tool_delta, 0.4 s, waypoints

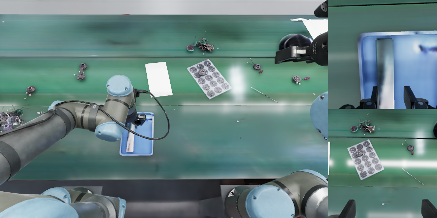R 371 439 380, -2 87 49, 100 0 3, 88. L -133 813 326, 0 100 0, 100 0 -1, 37. Camera 872, 1 89 45, 100 -1 0

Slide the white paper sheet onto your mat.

L562531497500501548501
